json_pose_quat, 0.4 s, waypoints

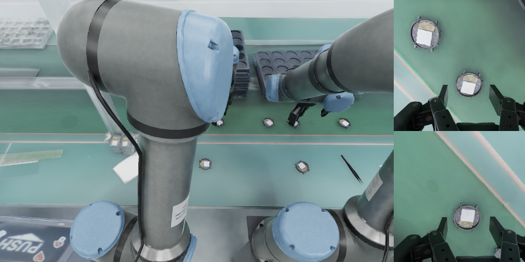R 457 -371 34, 0 -1 -100, -72 69 0, 60. L 458 -71 33, 0 1 -100, 80 -60 0, 60. Camera -112 2 795, 56 1 -83, 1 -100 -1
{"right": {"position": [0.457, -0.371, 0.034], "rotation": [0.001, 0.393, -0.920, 0.003], "gripper": 0.060}, "left": {"position": [0.458, -0.071, 0.033], "rotation": [0.003, -0.896, -0.445, -0.002], "gripper": 0.060}}

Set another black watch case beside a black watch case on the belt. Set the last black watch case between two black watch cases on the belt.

{"right": {"position": [0.421, -0.369, 0.040], "rotation": [0.001, 0.368, -0.930, 0.003]}, "left": {"position": [0.459, -0.072, 0.034], "rotation": [0.001, -0.896, -0.445, -0.003]}}
